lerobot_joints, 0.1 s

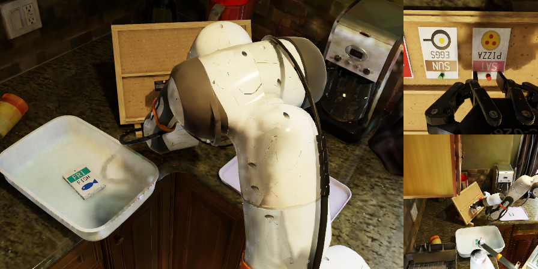R joints 30 27 -16 -125 3 207 5, 716 180 121, 80 15 -58, -19 98 -1, 36. Camera -255 192 837, 73 -8 -68, -4 -100 8
{"j1.pos": 30.0, "j2.pos": 26.8, "j3.pos": -15.9, "j4.pos": -125.1, "j5.pos": 2.8, "j6.pos": 206.8, "j7.pos": 5.1, "grip.pos": 43}

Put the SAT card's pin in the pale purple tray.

{"j1.pos": 30.1, "j2.pos": 26.7, "j3.pos": -15.9, "j4.pos": -125.1, "j5.pos": 2.8, "j6.pos": 206.8, "j7.pos": 5.1, "grip.pos": 43}
